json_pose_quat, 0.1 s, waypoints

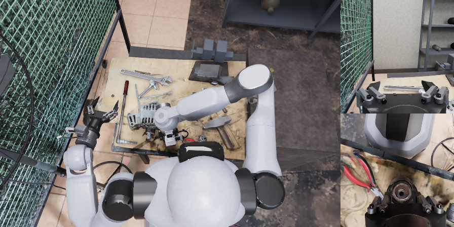R 282 67 33, -1 0 -100, -18 98 0, 43. L 420 328 237, 93 -26 -26, -26 -97 3, 90. Camera -37 57 1161, 38 0 -93, -4 -100 -1
{"right": {"position": [0.282, 0.067, 0.033], "rotation": [0.003, 0.092, -0.996, 0.001], "gripper": 0.043}, "left": {"position": [0.420, 0.328, 0.237], "rotation": [0.091, 0.789, -0.095, 0.600], "gripper": 0.090}}

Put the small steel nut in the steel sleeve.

{"right": {"position": [0.282, 0.067, 0.048], "rotation": [0.002, 0.089, -0.996, 0.001], "gripper": 0.042}}
